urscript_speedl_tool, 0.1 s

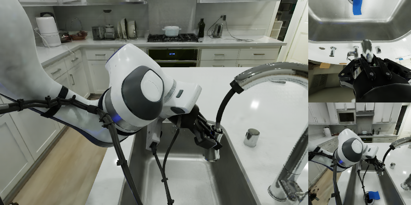R 162 333 358, 70 71 0, 2 -2 100, 38. Camera 498, -1 50 87, 100 2 0

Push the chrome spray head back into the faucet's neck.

speedl(in_tool([-0.090, 0.016, -0.142, -0.11, 0.53, 0.14]), a=5)
rq_move(254)
